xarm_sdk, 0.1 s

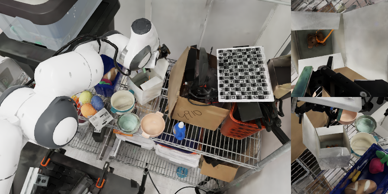R 846 -157 217, 36 -7 -93, 76 -56 34, 88. Camera 158 -366 1038, 51 20 -84, 37 -93 1
arm.set_servo_cartesian([846.5, -157.4, 217.2, 160.0, -8.7, 56.8])
arm.set_gripper_position(848)

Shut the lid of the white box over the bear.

arm.set_servo_cartesian([801.7, -138.5, 220.2, 163.8, -6.8, 57.2])
arm.set_gripper_position(850)
